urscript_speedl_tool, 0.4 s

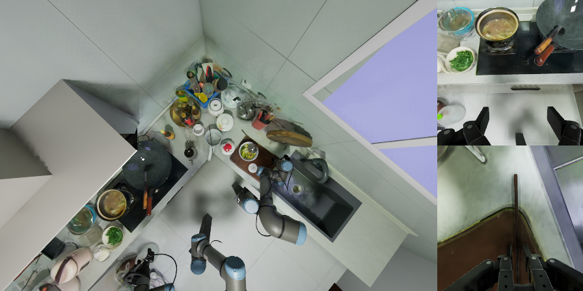R 507 1428 -21, 8 100 4, 49 0 -87, 19. L -470 1039 -590, -37 88 31, 67 2 74, 87. Camera 1453, 0 100 10, 100 0 0

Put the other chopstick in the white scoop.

speedl(in_tool([0.001, 0.000, 0.022, 0.00, 0.00, 0.00]), a=5) # right
rq_move(198) # right
speedl(in_tool([0.000, 0.000, 0.000, 0.00, 0.00, 0.00]), a=5) # left
rq_move(0) # left
